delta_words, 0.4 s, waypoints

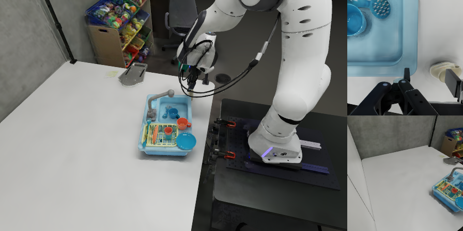R 92 759 867, -21 98 2, 5 -1 100, 54. Camera 908, 0 76 65, 100 0 0

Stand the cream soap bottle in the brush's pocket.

R right 12 down 13 away 21 tipaway 1 cw 33 tipleft 1 open 1
